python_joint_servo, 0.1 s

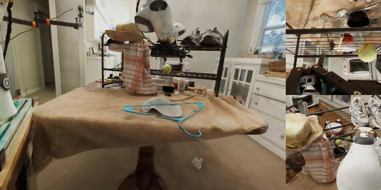R joints 2 29 3 -101 82 157 -103, 785 83 230, 64 45 -62, -57 82 1, 89. Camera 225 -654 241, 44 86 -24, 89 -44 6
arm.servo_j([0.027, 0.499, 0.047, -1.756, 1.427, 2.742, -1.801])
arm.gripper.move(0.089)

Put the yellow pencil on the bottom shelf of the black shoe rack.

finish()
